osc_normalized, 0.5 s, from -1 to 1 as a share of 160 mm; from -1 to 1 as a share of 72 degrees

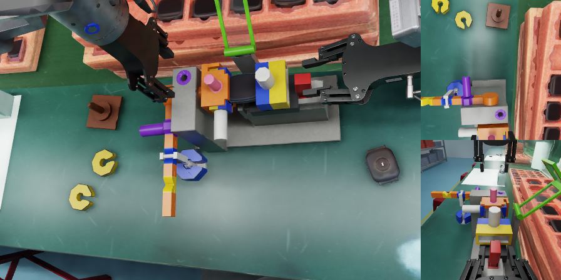R 362 -132 145, -5 97 -22, 100 6 1, 34. L 346 49 233, 0 0 -100, 100 7 0, 49. Camera 149 -197 696, 21 34 -92, 8 -94 -34

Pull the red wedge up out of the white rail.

[0.001, 0.043, -0.008, -0.003, 0.003, -0.001, 1.00, 0.000, 0.000, 0.000, 0.000, 0.000, 0.000, -0.40]
